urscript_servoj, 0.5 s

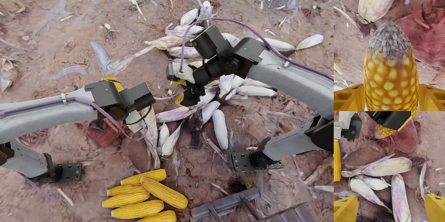R joints 45 90 83 -52 -30 -40, 211 -74 491, -4 66 -75, 100 5 -1, 65. L joints -67 99 81 -61 -29 80, 213 107 408, 51 4 -86, -51 82 -26, 48. Camera -81 -1 991, 41 -6 -91, -7 -100 4
servoj([0.7804, 1.5701, 1.4417, -0.9145, -0.5228, -0.6907]) # right
rq_move(76) # right
servoj([-1.1726, 1.7351, 1.4168, -1.0727, -0.5099, 1.3943]) # left
rq_move(123) # left

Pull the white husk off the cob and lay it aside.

servoj([0.7139, 1.4746, 1.4277, -1.1464, -0.6367, -0.9600]) # right
rq_move(64) # right
servoj([-1.4100, 1.6384, 1.3437, -1.0473, -0.4813, 1.4793]) # left
rq_move(240) # left
